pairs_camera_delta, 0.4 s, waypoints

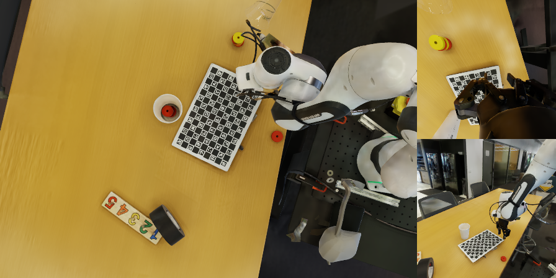R 167 -158 1424, 2 8 100, 78 63 -6, 56. Camera 1473, 0 -7 -100

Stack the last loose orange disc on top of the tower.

position x=+50 y=+136 z=+6 rotation rx=+0.5 ry=-0.9 rz=+1.1 grip=-1
